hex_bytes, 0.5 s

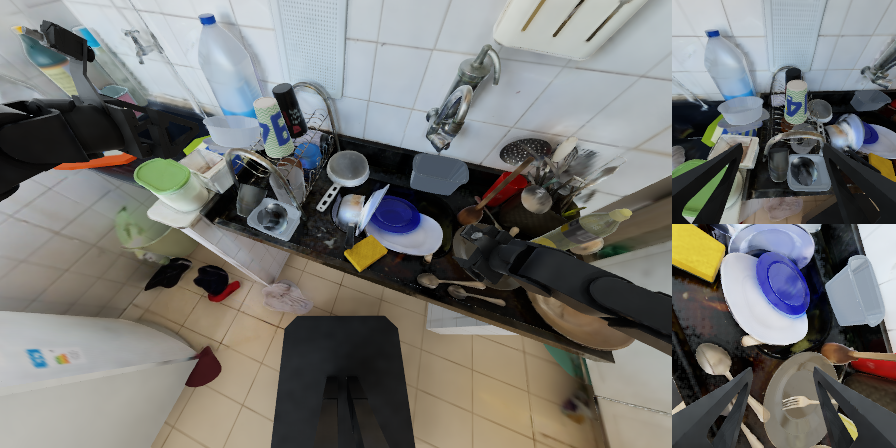R 332 449 190, -13 80 59, 60 -41 69, 70. L -297 201 330, 35 42 84, 92 0 -38, 91. Base. Camera 570, 0 86 50, 100 0 0

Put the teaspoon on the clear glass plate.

39259A602A6C4C63FD939800800800800800800159800800800
